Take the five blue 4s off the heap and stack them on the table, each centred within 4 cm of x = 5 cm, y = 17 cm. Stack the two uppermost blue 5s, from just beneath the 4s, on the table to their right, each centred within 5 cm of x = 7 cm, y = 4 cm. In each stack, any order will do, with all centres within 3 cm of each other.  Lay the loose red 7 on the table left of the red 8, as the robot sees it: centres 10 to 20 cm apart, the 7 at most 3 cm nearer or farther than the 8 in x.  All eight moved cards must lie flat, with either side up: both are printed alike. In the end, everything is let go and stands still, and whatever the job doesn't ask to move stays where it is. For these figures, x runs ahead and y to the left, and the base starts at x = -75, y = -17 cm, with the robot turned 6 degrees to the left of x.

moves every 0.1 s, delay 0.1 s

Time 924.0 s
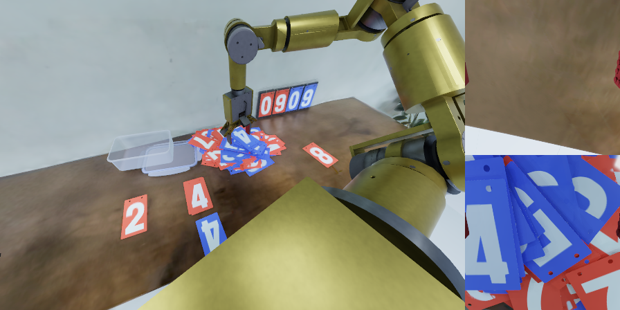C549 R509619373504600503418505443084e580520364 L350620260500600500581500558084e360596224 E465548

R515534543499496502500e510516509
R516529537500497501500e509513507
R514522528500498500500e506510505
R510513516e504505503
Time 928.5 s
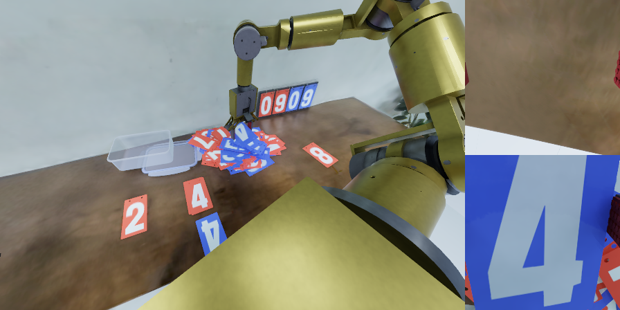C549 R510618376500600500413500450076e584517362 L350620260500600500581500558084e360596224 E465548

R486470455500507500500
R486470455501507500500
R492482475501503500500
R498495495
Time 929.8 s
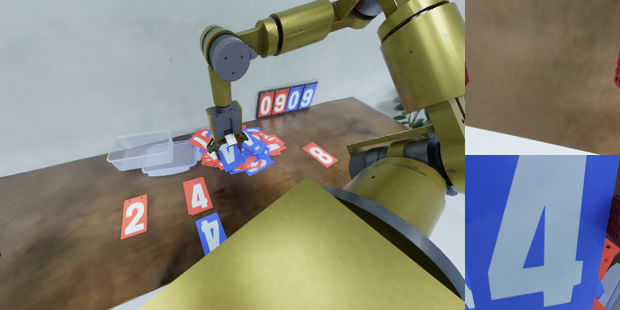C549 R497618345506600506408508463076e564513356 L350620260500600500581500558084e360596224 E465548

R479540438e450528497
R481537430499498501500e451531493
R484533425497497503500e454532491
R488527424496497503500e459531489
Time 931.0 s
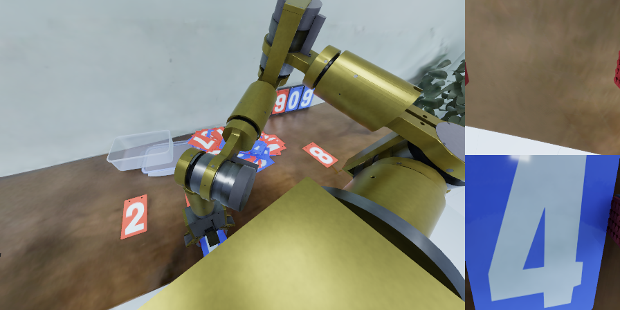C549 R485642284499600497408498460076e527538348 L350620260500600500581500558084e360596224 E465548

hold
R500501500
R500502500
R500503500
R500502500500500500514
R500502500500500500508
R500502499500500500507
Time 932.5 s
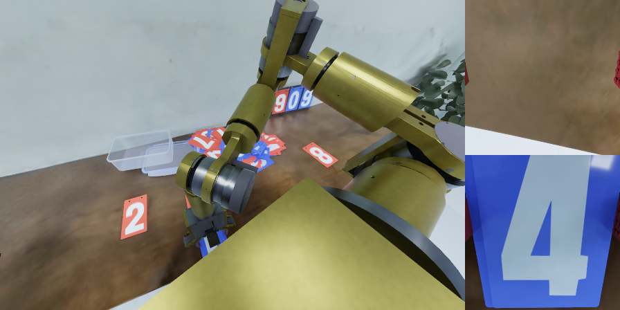C549 R485644284499600497408498460081e527539348 L350620260500600500581500558084e360596224 E465548

R500502500
R500502500
R500502500
R500502500
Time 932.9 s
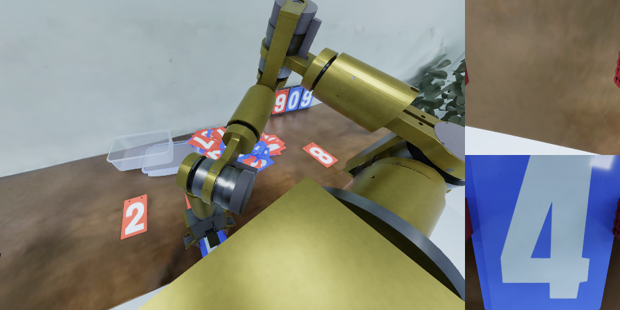C549 R485645284499600497408498460081e526540348 L350620260500600500581500558084e360596224 E465548

R500502499
R500502499
R500502500
R500503500e501506503
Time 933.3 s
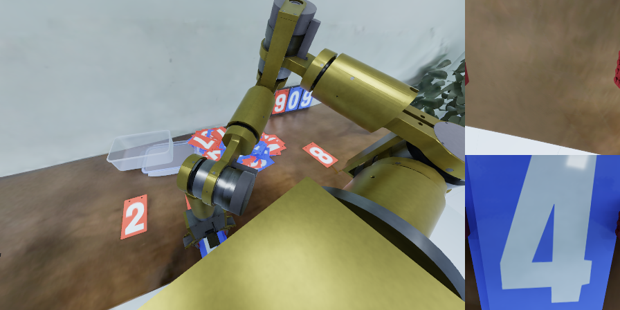C549 R485645283498600497408497460084e526540348 L350620260500600500581500558084e360596224 E465548

R500500500
R500500500
hold
R500500500
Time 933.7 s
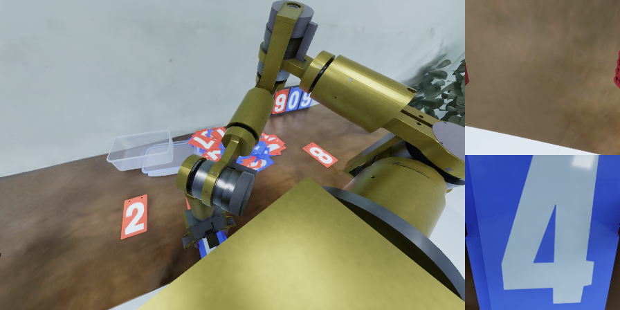C549 R485646283498600497408497460085e526541348 L350620260500600500581500558084e360596224 E465548

R501499500
R500498500
hold
R500494500
R501488500
R507474513503500499500
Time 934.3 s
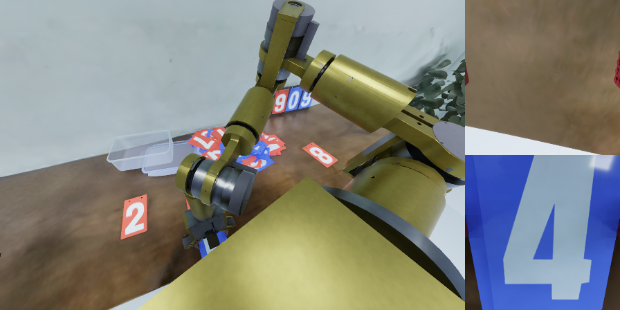C549 R485644283499600497408498460084e527540348 L350620260500600500581500558084e360596224 E465548

R512462526505500498500
R515462535506499498500
R519466541506499497500
R520469544506500497500
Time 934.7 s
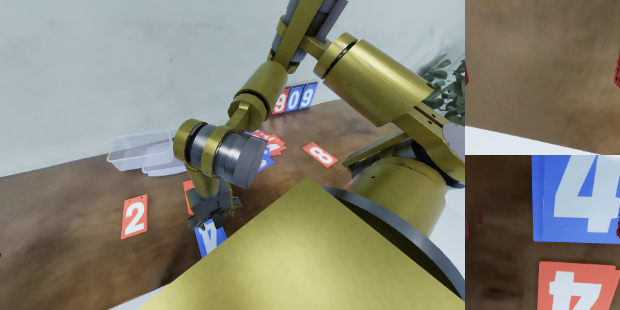C549 R491630295503600505409504459084e534531350 L350620260500600500581500558084e360596224 E465548

R520470543506500498500
R520470543505500498500e534476508
R520470543505500498500e535476506
R521470544506500498500
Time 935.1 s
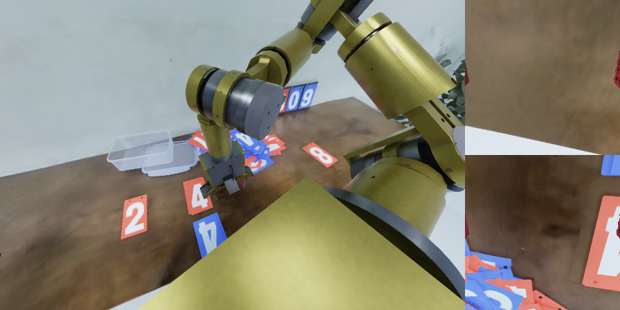C549 R500616314507599513410512458084e547522355 L350620260500600500581500558084e360596224 E465548

R521470543506500497500
R521470543506500497500
R520470542506500498500
R521470542506500498500
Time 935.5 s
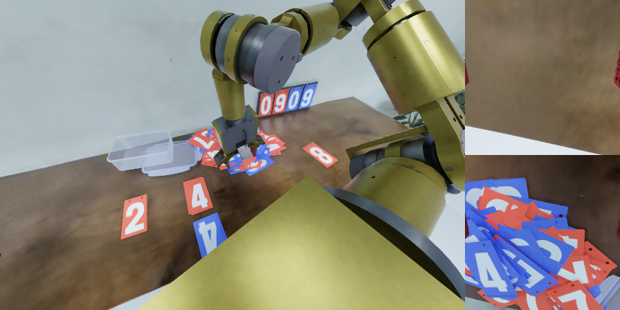C549 R510603334511597523411520459084e560516357 L350620260500600500581500558084e360596224 E465548

R521471543505500498500
R511484524e518492498
R502497504e505493496
hold
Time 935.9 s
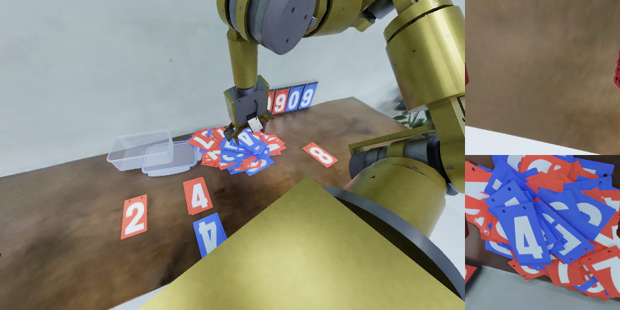C549 R516594347513595528411524461084e570513358 L350620260500600500581500558084e360596224 E465548

hold
hold
R499502501e499500500
R498507503497499499500e501503502
R496513507494497499500e505506505
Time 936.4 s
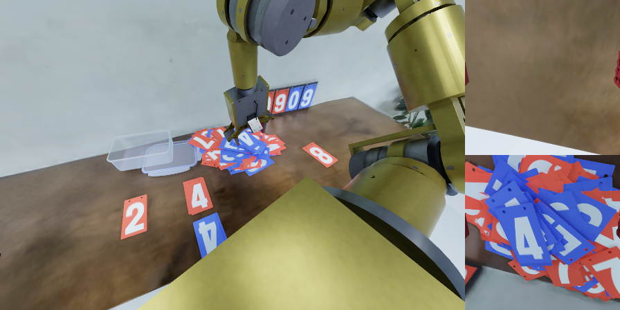C549 R516594347513595528411524460084e571513358 L350620260500600500581500558084e360596224 E465548

R494519511492497500500e509508507
R493524516490497501500e511510509
R494527521489496501500e513512510
R495531527490496502500e514513510
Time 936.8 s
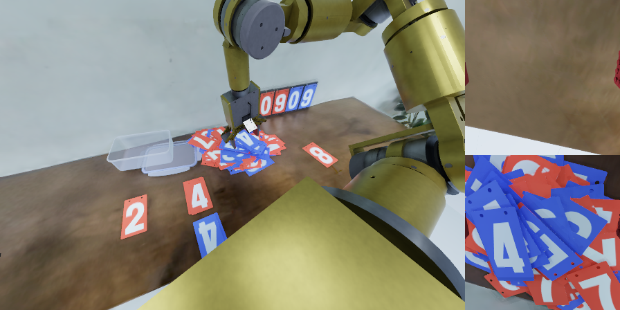C549 R513603352512598516415518451084e574516361 L350620260500600500581500558084e360596224 E465548

R497534533491495503500e516514510
R501535538492495503500e516514509
R505535540495496504500e516514508
R509535542497496504500e516513507
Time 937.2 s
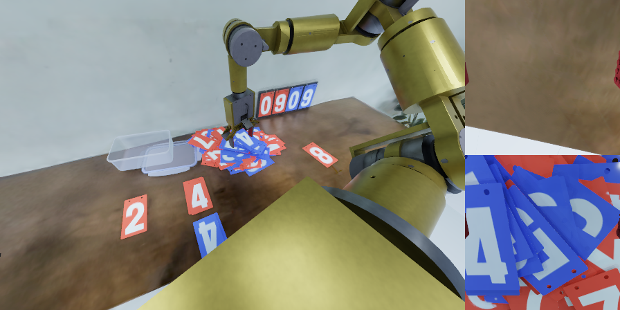C549 R511618367506600504419507442084e580522365 L350620260500600500581500558084e360596224 E465548

R513533542497496503500e514512506
R515529538499496502500e512511505
R515524532500497501500e510509504
R513518525500498501500e507506503
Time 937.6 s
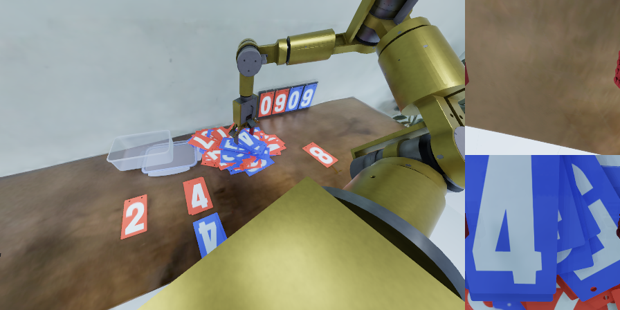C549 R516631384502600501423502436084e586527368 L350620260500600500581500558084e360596224 E465548

R509511514e505503501
R504504505e502501501
hold
hold
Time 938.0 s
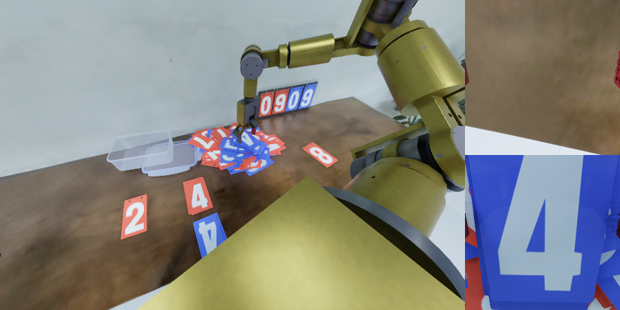C549 R518635390501600501424501435084e588528368 L350620260500600500581500558084e360596224 E465548

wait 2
R500501500
R500502499
R500502499
R500502500
R500503500
R500503500
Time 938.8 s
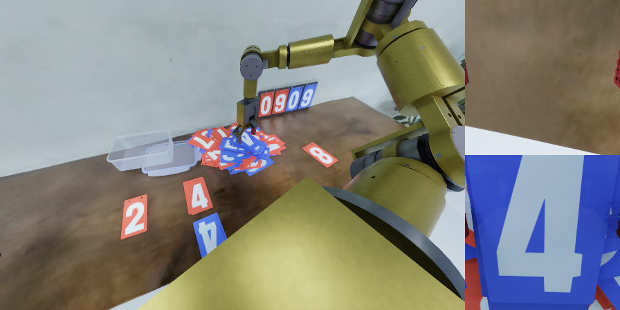C549 R518636390501600501424501435084e588529368 L350620260500600500581500558084e360596224 E465548

R500502500
R500502500
R501503500
hold
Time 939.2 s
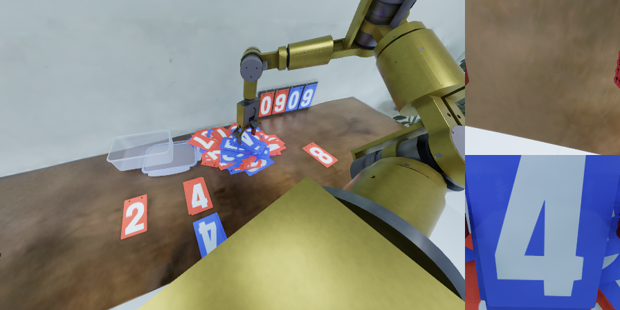C549 R518637390501600501424501435084e588529369 L350620260500600500581500558084e360596224 E465548

hold
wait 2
R500500500500499500495
R500500500500499500495
R500500500500500500492
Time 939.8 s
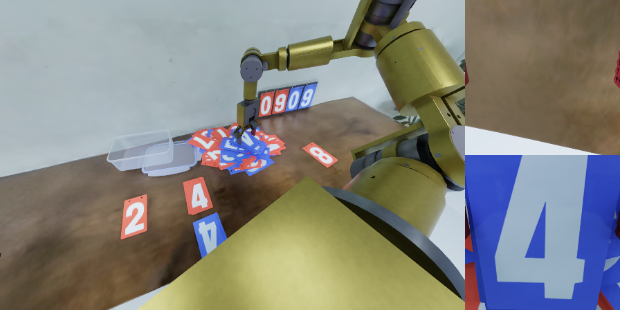C549 R518637390501600501424501435081e588529369 L350620260500600500581500558084e360596224 E465548

R500500500500500500492
R500500500500500500492
R500500500500500500492
R500500500500500500495
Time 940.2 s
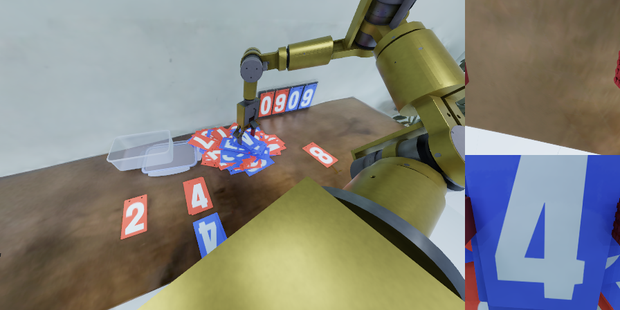C549 R518637390501600501424501435077e588529369 L350620260500600500581500558084e360596224 E465548

R500500500500500500495
R498494501500500500506
R495488501
R492474487500503500500
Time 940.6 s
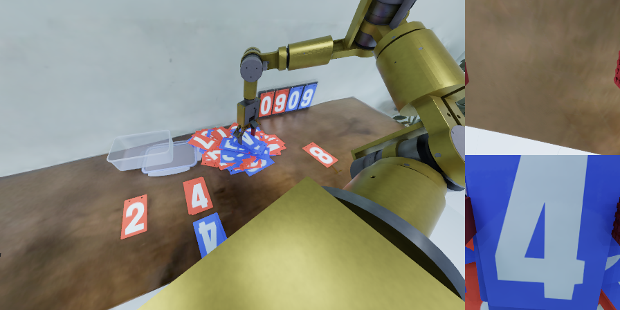C549 R518635390501600501423501436077e588527368 L350620260500600500581500558084e360596224 E465548

R490461473500507500500
R487462465500508501500
R485466459500508501500
R485468456501508500500
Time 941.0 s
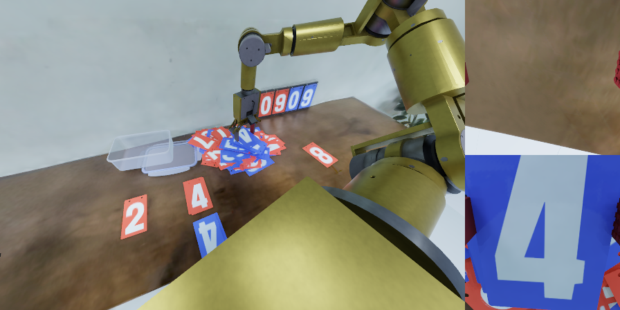C549 R514622378500600500416500445077e587521364 L350620260500600500581500558084e360596224 E465548

R485469456501508500500
R485469456500508501500
R485469455500508501500
R492483475500504500500
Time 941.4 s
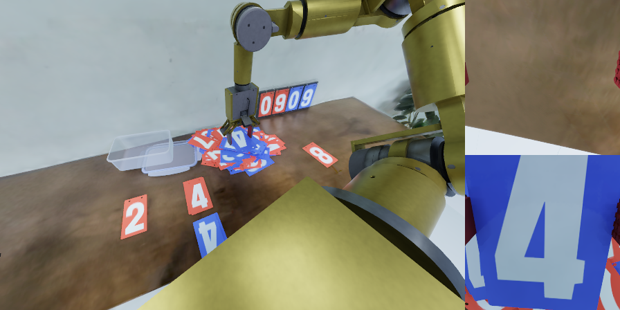C549 R507606355500600500409500460077e583511358 L350620260500600500581500558084e360596224 E465548

R497495495
hold
hold
hold
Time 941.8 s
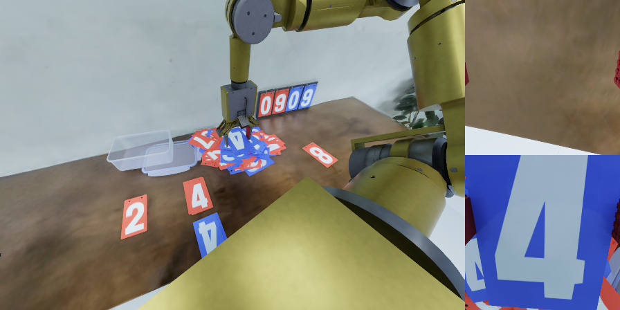C549 R506605353500600500409500459077e581508356 L350620260500600500581500558084e360596224 E465548

R498503498501500500500e496500500
R491511491502501498500e484502501
R484520481503501496500e468505501
R477529469503501496500e456509501
R473536456503500496500e447515499
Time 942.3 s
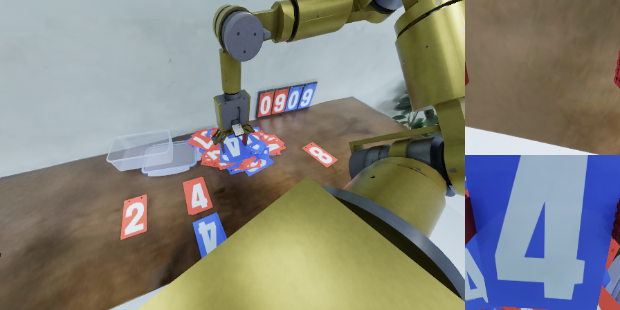C549 R500613346504600504407505462077e569511355 L350620260500600500581500558084e360596224 E465548

R471541444502499497500e441521496
R473543432e439525491
R477542422499498500500e440529487
R483537418497497501500e445531483
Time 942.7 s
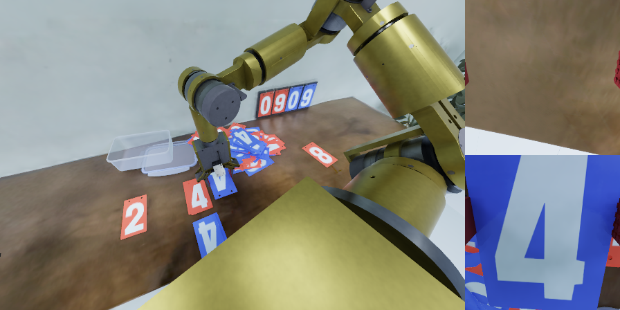C549 R489628322506600506407508463077e548519353 L350620260500600500581500558084e360596224 E465548

R489531419496497501500e452530481
R495524426495498501500e460527481
R499515441495499501500e472521484
R501508466e484513490
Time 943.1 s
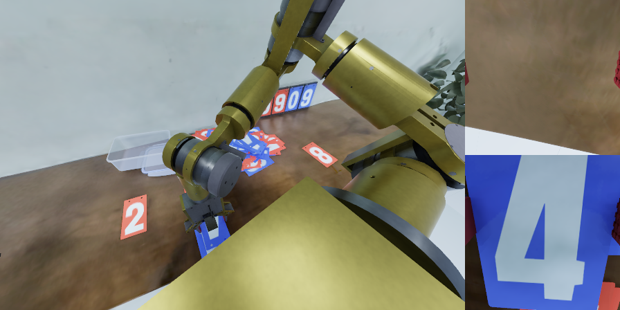C549 R485640290504600500408503461077e529530346 L350620260500600500581500558084e360596224 E465548

R501503487e493505495
R500500498
hold
hold
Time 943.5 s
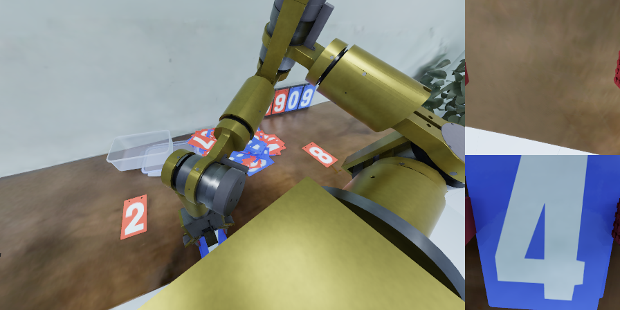C549 R485642284503600498408502460077e526533344 L350620260500600500581500558084e360596224 E465548

hold
R499501500
R500502500
R500502500
R500502500500500500514
R500502500500500500506
R500502500500500500505e499508502
Re499509503
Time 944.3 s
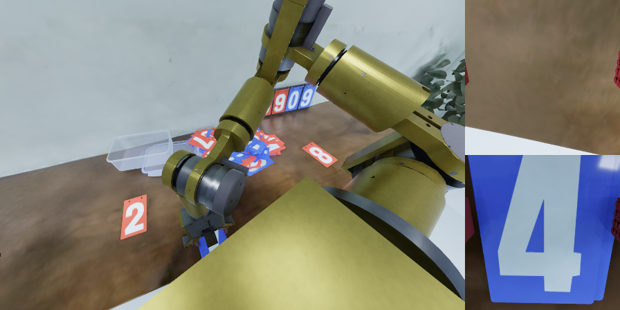C549 R485643284503600499408502460080e525534344 L350620260500600500581500558084e360596224 E465548

R500502499
R500502499
R500502500
hold
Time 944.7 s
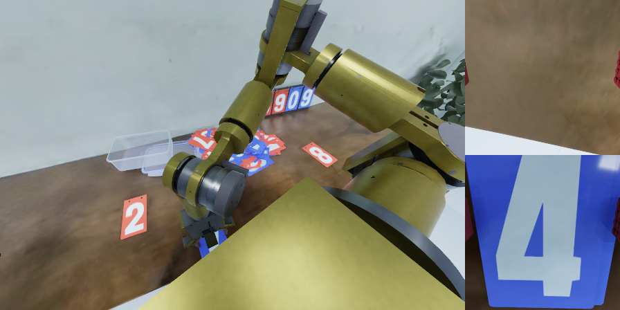C549 R485643283503600498408502460081e525536344 L350620260500600500581500558084e360596224 E465548

R500502500
R500502500
R500502500
R500502500e499508502
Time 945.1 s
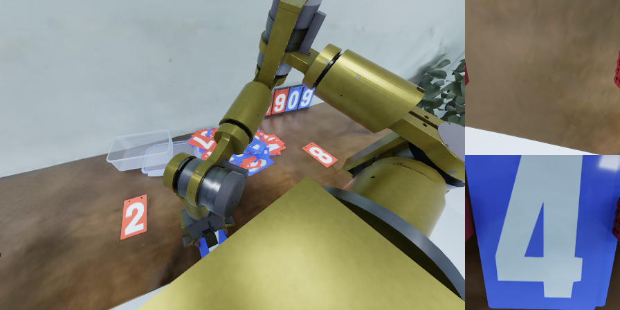C549 R485644284503600498408502460081e525537345 L350620260500600500581500558084e360596224 E465548

R500502500e499509503
R500503499
R500502499
R500502500
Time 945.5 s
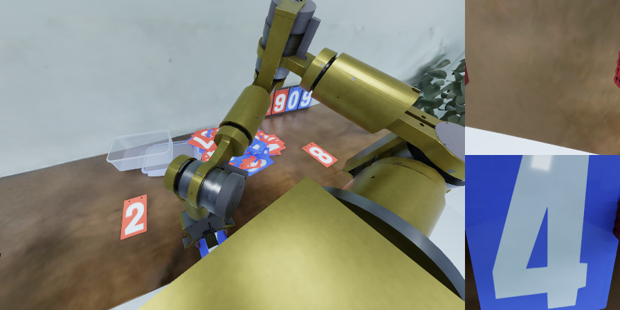C549 R485645283503600498408502460081e524539345 L350620260500600500581500558084e360596224 E465548

R500502500
R500502500
R500500500
R500500500
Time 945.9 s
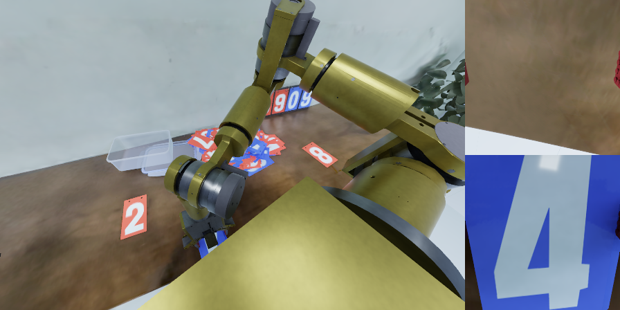C549 R485645284503600498408502460084e524539345 L350620260500600500581500558084e360596224 E465548

hold
hold
R500494500
R500488500
R505474513502500499500
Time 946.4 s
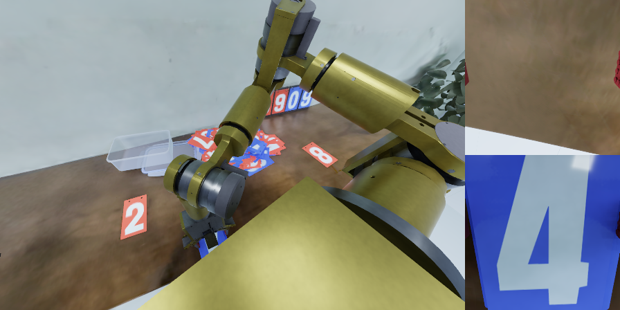C549 R485643283503600498408502460084e526537346 L350620260500600500581500558084e360596224 E465548

R512462526505499498500
R515463535506499499500
R518467540505499499500
R520468543505500499500
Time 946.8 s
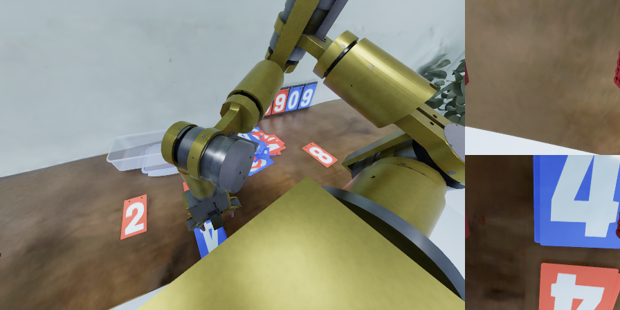C549 R492628297507600506409509459084e534529349 L350620260500600500581500558084e360596224 E465548

R520469543505500499500
R520470543505500498500
R520470543505500498500
R520470544506499498500
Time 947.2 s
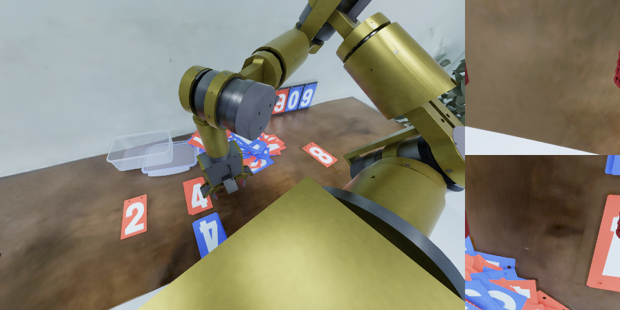C549 R500616314509599514410514459084e546522354 L350620260500600500581500558084e360596224 E465548

R521470544506500499500e536481504
R521470543505500499500e537482503
R521469544505500498500
R521470543505500498500
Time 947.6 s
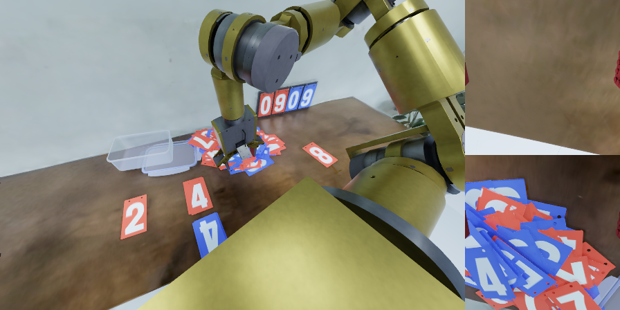C549 R511601336512596523411521459084e562515357 L350620260500600500581500558084e360596224 E465548

R521470543505500499500
R511483524503500500500
R502497505
hold
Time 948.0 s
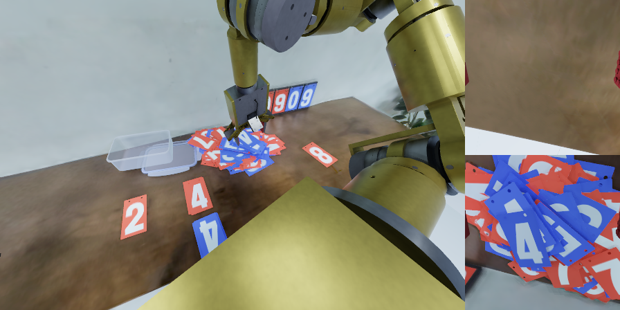C549 R516594347513595527411524460084e571514359 L350620260500600500581500558084e360596224 E465548

hold
R499501500e499500500
R497506503497499500500e501503502
R494513507493498500500e505506505
R492519512491497500500e507509508
R491523517490496501500e508512509
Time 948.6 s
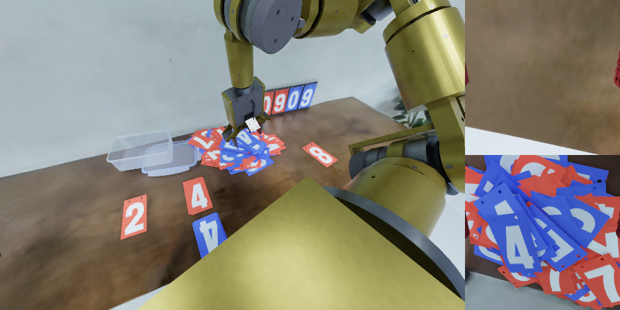C549 R513599349512597520414520454084e572516360 L350620260500600500581500558084e360596224 E465548

R491527523490496502500e511514510
R492531529491496502500e511515511
R495534535491496503500e512516510
R499536541493495504500e515516510
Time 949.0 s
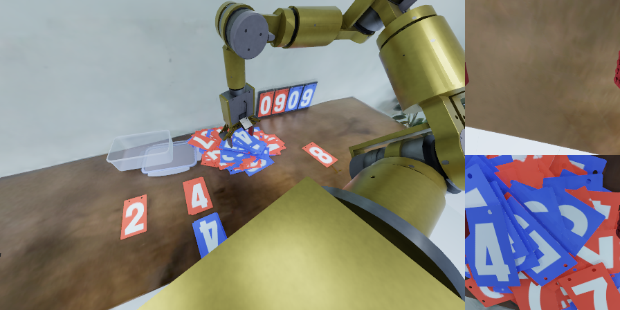C549 R509610360508599508417511446084e576521364 L350620260500600500581500558084e360596224 E465548

R504537545495495503500e514516509
R509536545496496503500e513515508
R512534545498496503500e514514507
R515531542500496502500e511512505
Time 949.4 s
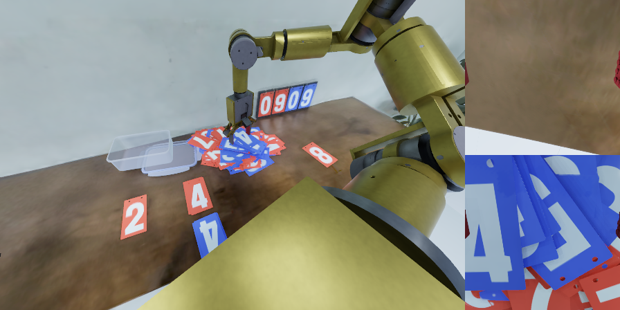C549 R511625379502600501421502438084e582527368 L350620260500600500581500558084e360596224 E465548

R516526535501497501500e509509504
R514519526e507507503
R509511515500499500500e504504502
R504504505e502501500
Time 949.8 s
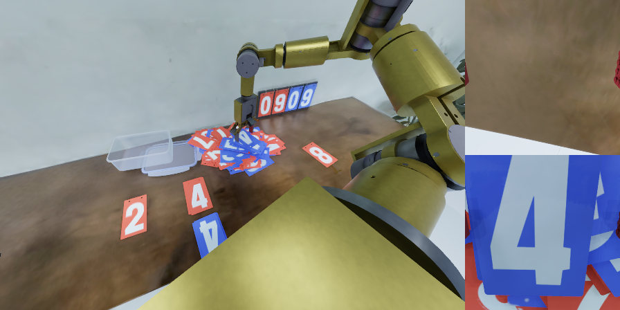C549 R516635393501600502424502435084e586531370 L350620260500600500581500558084e360596224 E465548

R501501501
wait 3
R500501500
R499502500
R499503499
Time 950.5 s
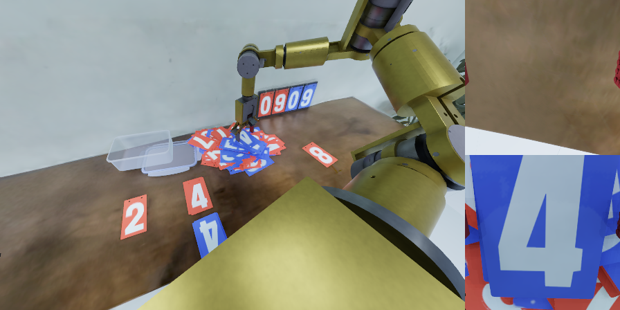C549 R517636393501600502424501435084e586531370 L350620260500600500581500558084e360596224 E465548

R500503499
R500502500
R500502500
R500502500
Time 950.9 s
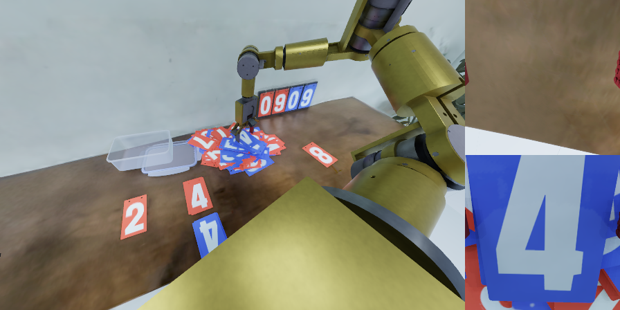C549 R516636393500600502424501435084e586532370 L350620260500600500581500558084e360596224 E465548

R500502500
R500503500
hold
hold
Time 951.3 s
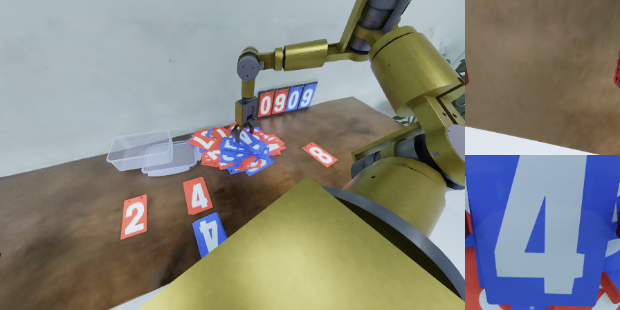C549 R516637393500600502424501435084e586532370 L350620260500600500581500558084e360596224 E465548

hold
hold
R500500500500500501495
R500499500500500501495
R501500500500500500492
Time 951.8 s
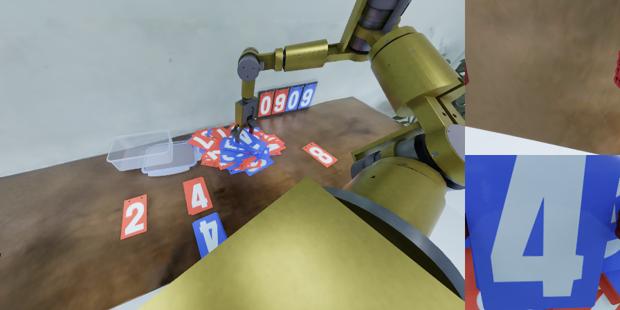C549 R516638393500600502424501434082e587532370 L350620260500600500581500558084e360596224 E465548

R500500500500500500492
R500500500500500500492
R500500500500500500492
R500500500500500500495
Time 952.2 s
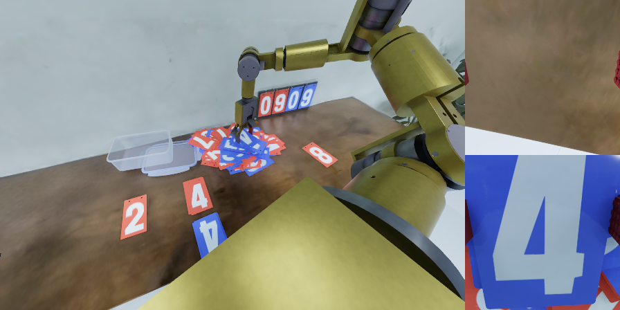C549 R516637393500600502424501435077e587532370 L350620260500600500581500558084e360596224 E465548

R500500500500500500495
R498494501500500500506
R495488501
R492474487500504501500
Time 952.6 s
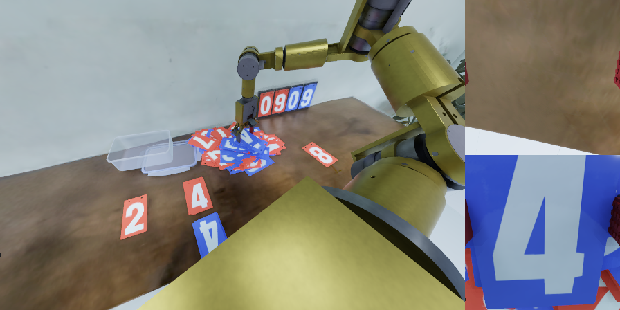C549 R516636394501600502424502435077e586530369 L350620260500600500581500558084e360596224 E465548

R491462473500508501500
R488461464500508501500
R486465458500508501500
R486467456500508501500
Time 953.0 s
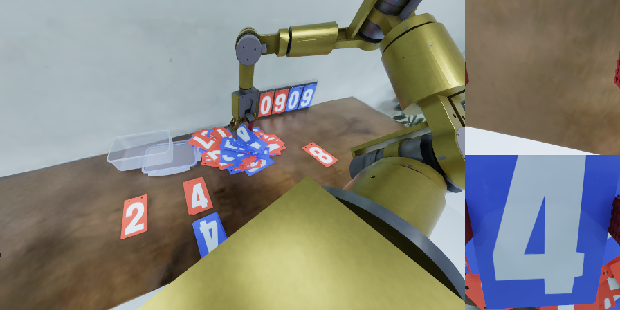C549 R513622381500600501416501445077e586523366 L350620260500600500581500558084e360596224 E465548

R486469456500509501500
R486469455500509501500
R486468454500508501500
R492482475500504500500
